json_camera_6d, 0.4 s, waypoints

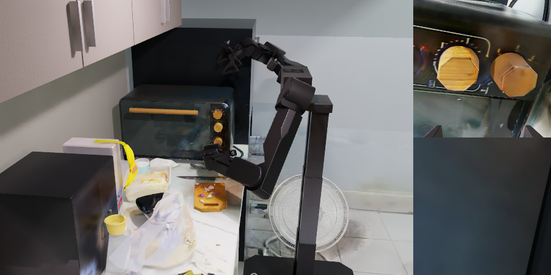R 76 -357 2076, -77 56 30, -23 -68 70, 99. L 40 66 1916, 13 -20 97, 19 97 17, 51. Camera 839, 0 -94 -34
{"right": {"position": [0.076, -0.357, 2.076], "rotation": [-0.597, -0.470, -0.651, -0.228, -0.678, 0.699], "gripper": 0.099}, "left": {"position": [0.040, 0.066, 1.916], "rotation": [0.972, -0.167, -0.167, 0.195, 0.966, 0.170], "gripper": 0.051}}

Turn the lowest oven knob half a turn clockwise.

{"done": true}
